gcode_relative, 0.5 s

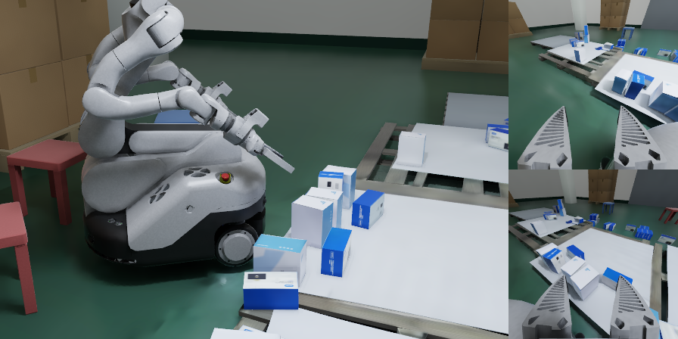R 350 -278 324, 79 -1 -61, -1 -100 1, 119. L 337 276 306, 77 2 -63, 1 -100 -2, 119. Base. Camera -178 -1972 948, 23 91 -34, 97 -24 0

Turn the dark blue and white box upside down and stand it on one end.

T2 G91 G1 X0.0 Y0.0 Z0.0 A0.0 B0.0 C0.0 S118.5
M100 (base) 6.7 0.3 1.9
